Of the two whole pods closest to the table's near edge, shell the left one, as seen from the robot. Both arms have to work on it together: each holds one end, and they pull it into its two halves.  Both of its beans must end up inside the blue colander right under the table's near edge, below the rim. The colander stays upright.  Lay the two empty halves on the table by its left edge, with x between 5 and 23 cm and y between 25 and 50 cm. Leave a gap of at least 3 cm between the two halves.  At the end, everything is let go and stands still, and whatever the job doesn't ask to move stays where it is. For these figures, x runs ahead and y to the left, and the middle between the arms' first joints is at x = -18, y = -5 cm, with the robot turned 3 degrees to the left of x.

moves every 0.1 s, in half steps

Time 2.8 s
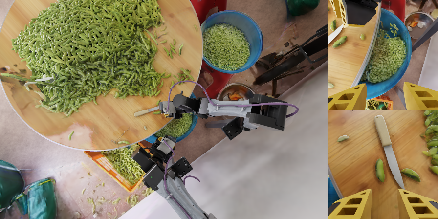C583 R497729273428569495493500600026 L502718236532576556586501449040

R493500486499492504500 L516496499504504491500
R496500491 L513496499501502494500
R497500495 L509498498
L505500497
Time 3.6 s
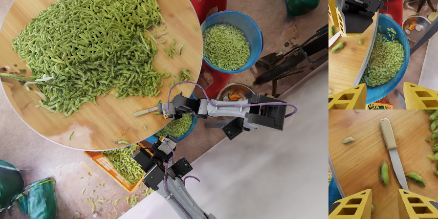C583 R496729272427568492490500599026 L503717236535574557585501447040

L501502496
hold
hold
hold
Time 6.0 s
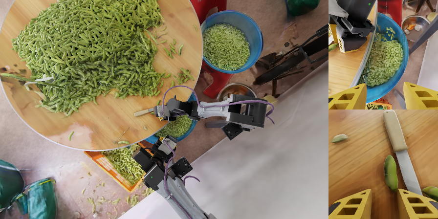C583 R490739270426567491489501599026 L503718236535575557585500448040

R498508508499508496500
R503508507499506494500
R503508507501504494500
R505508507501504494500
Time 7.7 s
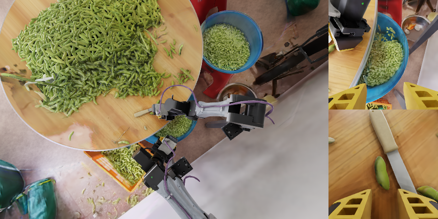C583 R489739272429571498497500600026 L503718236535575557585500448040

R477474503499512504500
R474474498501506506500
R473472494500502508500
R476474489498498510500
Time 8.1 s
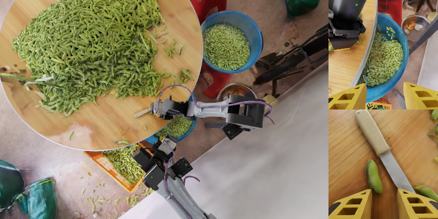C583 R487739274431573503503499600026 L503718236535575557585500448040

R480474488498496510500
R480474488497496512500
R483474486497496512500
R483474486497494512500
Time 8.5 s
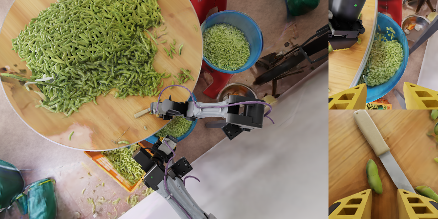C583 R487739274431573504504499600026 L503718236535575557585500448040

R483474486497494512500
R484474490497494512500
R483474494498496510500
R485476495498496510500
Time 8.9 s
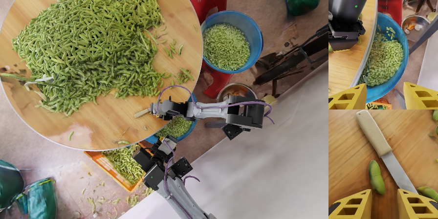C583 R487739274431572503504499600026 L503718236535575557585500448040

R485476495498496510500
R489480496498498508500
R493484496499498506500
R494486499
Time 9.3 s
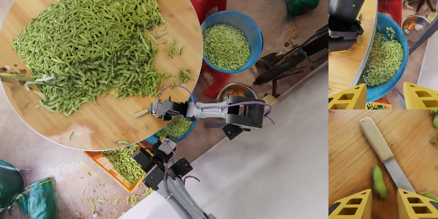C583 R486738273429571502502500600026 L503718236535575557585500448040

R496488499
R498490502
R498492502
R500492502
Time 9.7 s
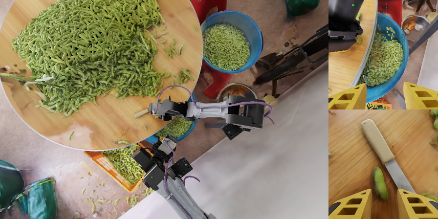C583 R485737273429570501502500600026 L503718236535575557585500448040

R500494502
R500496502
hold
hold
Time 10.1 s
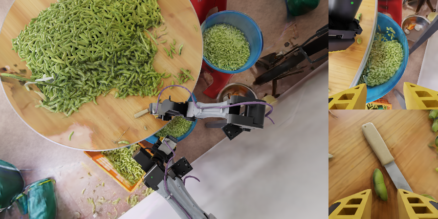C583 R485736273428570501502500600026 L503718236535575557585500448040

hold
R498508500500502500507
R494514499500502500507
R493518494
R493524492
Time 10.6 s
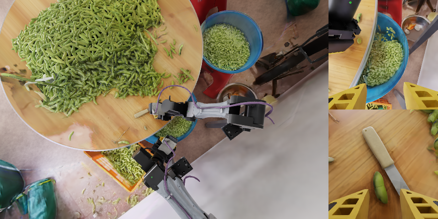C583 R484735273427568501502500600032 L503718236535575557585500448040

R496530491
R499536494
R503544497501502494500
R505548497502502492500
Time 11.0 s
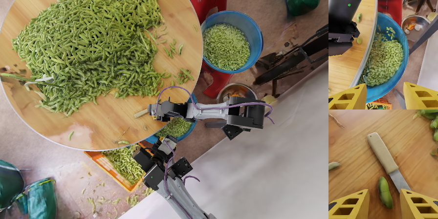C583 R482735271425566501501501600032 L503718236535575557585500448040

R507550497502502490500
R509550498500502490500
R510548500500502490500
R510546502502502490500
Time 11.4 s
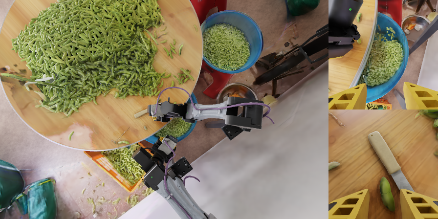C583 R482736271425566500501501600032 L503718236535575557585500448040

R510544500502502490500
R512544501502502490500
R512544501501502488500
R512540501500502490500
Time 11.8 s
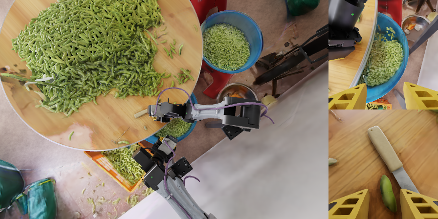C583 R482738270426567500501501600032 L503718236535575557585500448040

R510524502502502492500
R508516500
R508514500
R508514500
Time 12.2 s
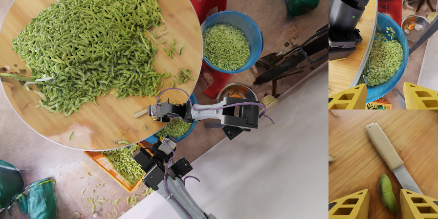C583 R482739271426568501501500600032 L503718236535575557585500448040

R508512500
R508512500
R508512500
R508512500
R508512500
R508512500
R508512500
R508510500
R506510499
R508510500
R506510499
R508510500
R510506500
R512502501500500498500
R514504501
R518506500
R518506500
R518506500
R516506499
R518506500
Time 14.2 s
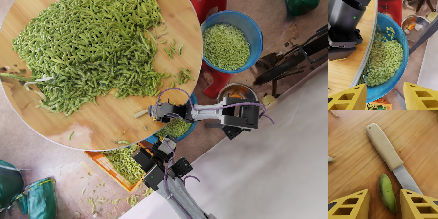C583 R482739271425567501502500600032 L503718236535575557585500448040

R516504499
R514502501
R512504501
R508504500
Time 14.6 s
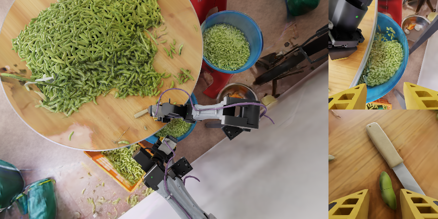C583 R483739270425566501502500600032 L503718236535575557585500448040

R508502500
R508504500
R508502500
R504502501
R504502501
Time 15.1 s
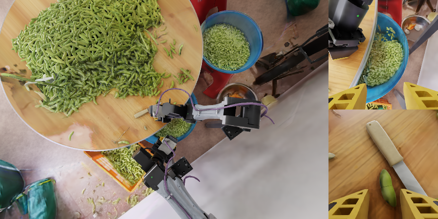C583 R484739270426567501502500600032 L503718236535575557585500448040

hold
hold
R502502500500500498468
R500502500500500498468
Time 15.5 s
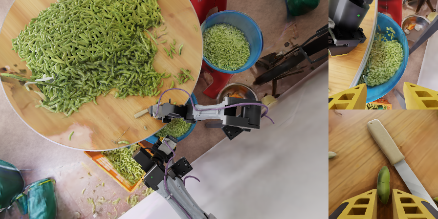C583 R484739270426568501501500600013 L503718236535575557585500448040

R499500504500500498488
R499500504500500500488
R499500504500500500488
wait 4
R507496497499498494490 L501500506504502499500
R516490493498498489490 L499500512508502500500
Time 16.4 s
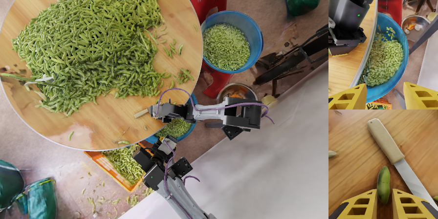C583 R485739270427569501501500600013 L503718236535575557585500448040

R511450488499490496490 L505506515511504498500
R496408483499484506490 L510512519511506496500
R495384474497470524490 L516518520512508492500
R489360467493458541490 L520518523512510492500
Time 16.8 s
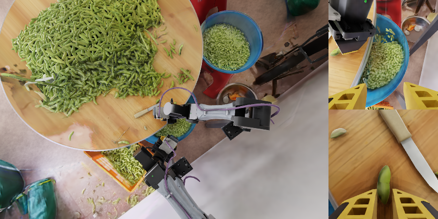C583 R493737267436577495495502600013 L504719237536573558584501446040

R511368466490444555490 L519516527514510491500
R539390463487434561490 L518516529516510491500
R561414462489426563490 L516516530518508492500
R559418462489422569490 L518516532520510492500
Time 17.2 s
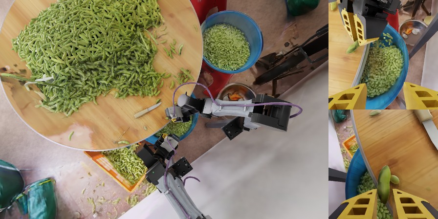C583 R507734264435572474475512596013 L507722239541570559582502442040

R542412466493426578490 L519516537522512492500
R531412472498428585490 L520518541522512491500
R516434471500434584490 L526522540525514489500
R510456472503440580490 L528524541525516489500
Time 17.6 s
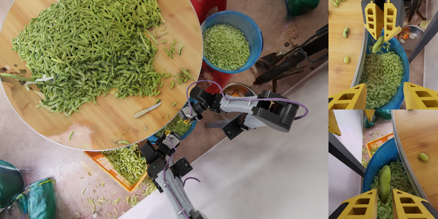C583 R523734259436556447446516583013 L511728243548564560577501437040

R503486468500448567490 L534526532521516486500
R503510468498456555490 L535528526517516485500
R490502479500466549490 L529520518515512489500
R477486491502476547490 L522514513510508490500
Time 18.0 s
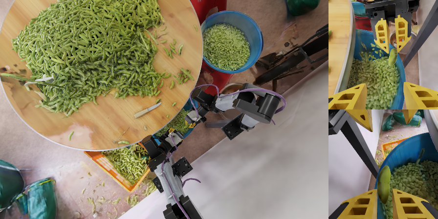C583 R530743253443548434433519572013 L516733245556559558573498432040

R464466505506484548490 L512502513511504494500
R459458512506488546490 L508498510510504494500
R461456512507492542490 L509496506507504495500
R461458512506494538490 L510498502505504495500
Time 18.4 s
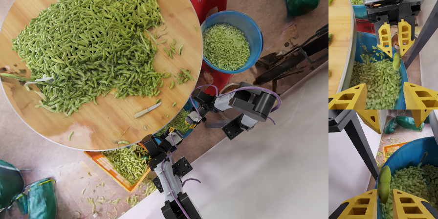C583 R530743252443545431429515569013 L516734246557557559572499431040

R461460512505494536490 L510498500503504495500
R463460512505494536490 L508498500503502495500
R465462513505494534490 L508500500
R466468513506496530490 L506500499
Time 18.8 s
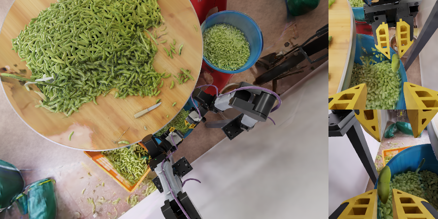C583 R529741252441541430427511567013 L517734247558556559572499430040

R470476514507498524490 L504500499
R475482513506498518490
R481490510506500511490
R490496506505500505490
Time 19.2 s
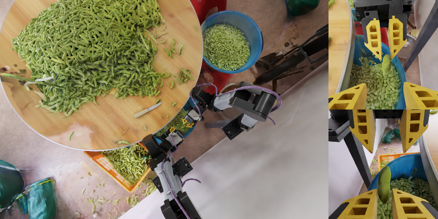C583 R525738254439537430426503567013 L517733247559555559572499430040

hold
hold
hold
R494500499500504498490
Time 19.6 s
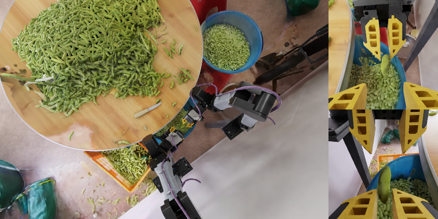C583 R525738254438537430425502567013 L517733246559555559572499430040

R486496497499506496490
R480490490
R477488483499504494490
R476488477
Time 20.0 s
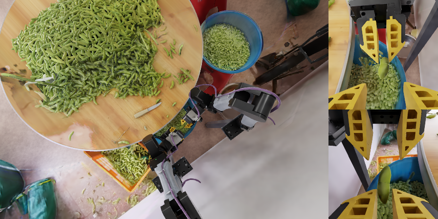C583 R523737253438536430426502567013 L517733246559555559572499430040

R476486480
R474484486502504498490
R474484488
R477484491
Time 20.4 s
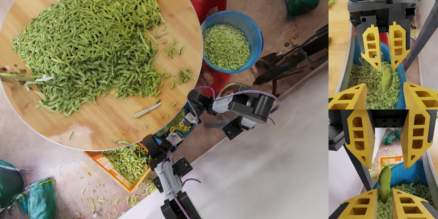C583 R521736249440536429425504566013 L517733246559555559572499430040

R479484493504504501490
R482486498506504501490
R484486501506504501490
R485486501505504503490
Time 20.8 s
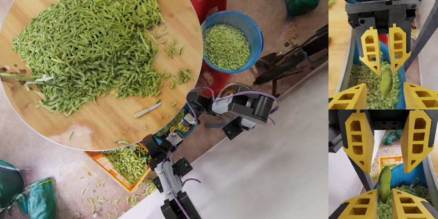C583 R520736248440537429425504566013 L517733246559555559572499430040

R488488499
R490488500
R490488500
R492490500
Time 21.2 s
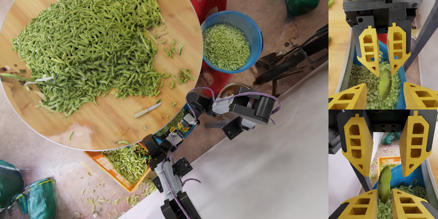C583 R519735248439537430425502566013 L517733246559555559572499430040

R494494501
hold
hold
hold
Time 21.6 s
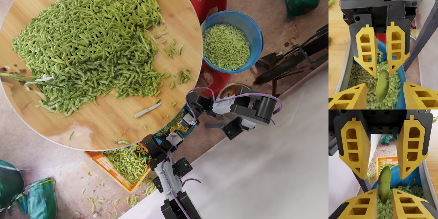C583 R518735249438537431426502567013 L517733246559555559572499430040

hold
hold
L500500500500500500460
L500500500500500500460
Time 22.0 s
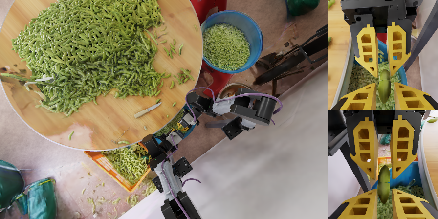C583 R518735248438537431426502567013 L517733247558555560572499430015

L500500500500500500483
L500500500500502500487
L500500500500502500487
L500500500500502500487
R508508502500500498490 L501500494
R516516503503498495490 L502498490500504500490
R527536518515502487490 L491500492503504505490
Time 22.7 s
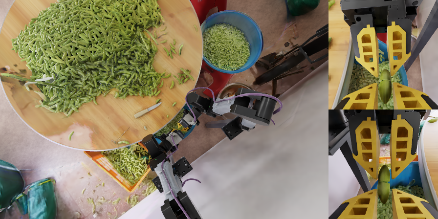C583 R519735248439538431426501567013 L517734246559555559571500430013

R536556532525506479490 L480500496506502510490
R542580552542512468490 L467514503506498518490
R547596567555516461490 L457528511511498525490
R550604572567516455490 L453556510508498530490
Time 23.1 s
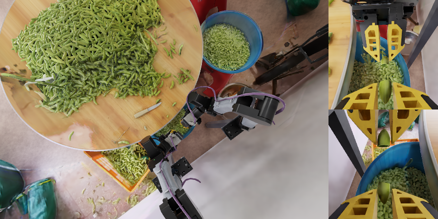C583 R523744254441557443429496570013 L514736245556557560571503430013

R553606579574518452490 L449578509505496536490
R563612579575518447490 L448590505503496542490
R572614575574518442490 L443590510506494546490
R589616560570518431490 L439592509504492546490
